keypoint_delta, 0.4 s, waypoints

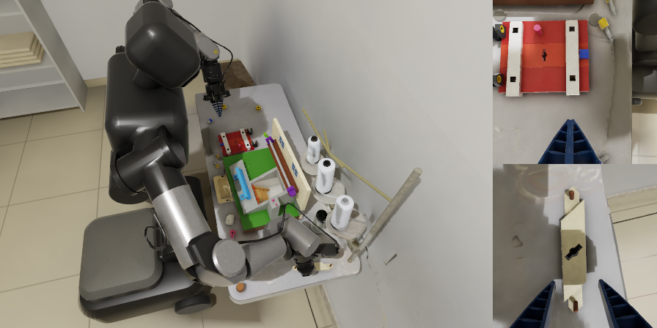R 204 1043 330, 26 96 0, 6 -1 -100, 44. L -128 974 1014, 15 87 -48, -96 1 -28, 0. Camera 1085, 0 80 59, 100 0 0

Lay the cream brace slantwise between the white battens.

R508526500499499505500499496 L500500500500500500500500500
